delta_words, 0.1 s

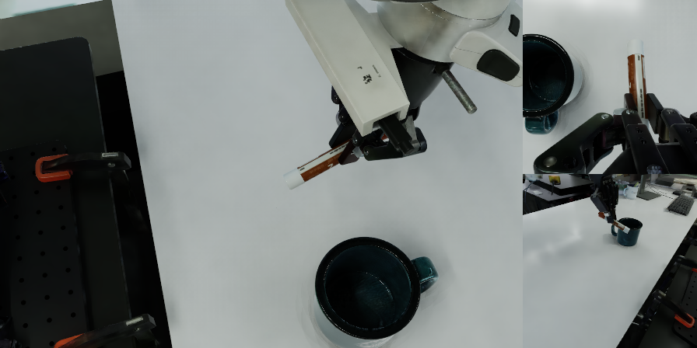R 85 614 317, -27 95 -16, -41 4 91, 16. Camera 763, 0 91 42, 100 0 0

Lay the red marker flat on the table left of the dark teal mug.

R left 8 down 27 away 30 tipnear 2 ccw 2 tipleft 6 close 16
